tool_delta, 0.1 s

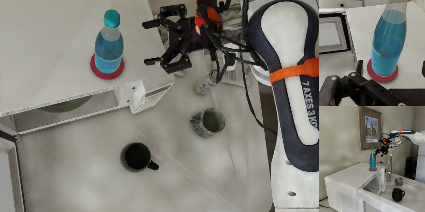R 87 535 291, -85 52 -4, -6 -2 100, 88. Camera 982, 22 94 26, 97 -23 0

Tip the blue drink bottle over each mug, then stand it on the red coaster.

R499505489502503503500
